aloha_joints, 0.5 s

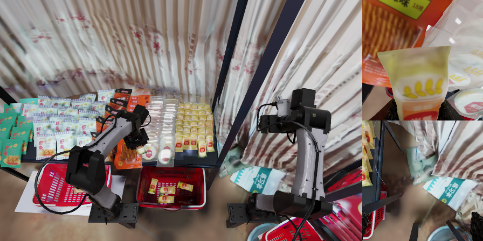R joints -12 77 99 -85 -6 -12, 273 -349 752, 46 1 -89, 1 -100 -1, 94. L joints -20 93 72 -66 -1 -48, 280 216 551, 5 1 -100, 46 -89 2, 33. Camera -154 32 1415, 56 -2 -83, 0 -100 2
[-0.341, 1.622, 1.254, -1.152, -0.023, -0.832, 0.35, -0.217, 1.340, 1.722, -1.480, -0.105, -0.202, 1.00]

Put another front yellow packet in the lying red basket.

[-0.077, 1.520, 1.191, -1.321, -0.021, -0.850, 0.32, -0.217, 1.340, 1.722, -1.480, -0.105, -0.202, 1.00]
